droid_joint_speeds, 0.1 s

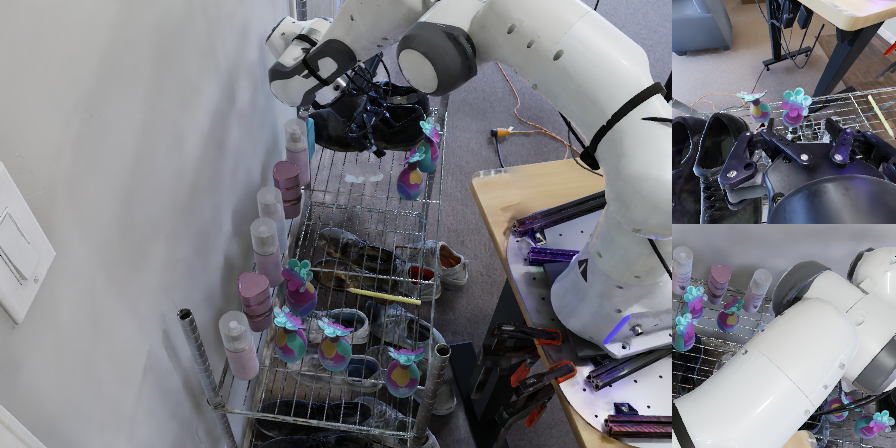R joints -48 73 -9 -61 -13 93 -25, 255 -511 -66, -67 26 -70, 38 92 -2, 87. Camera 448 477 856, -5 -64 -77, -100 8 -1

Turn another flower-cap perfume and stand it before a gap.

[0.01, -0.03, -0.03, -0.05, 0.04, 0.04, 0.01, 0.00]
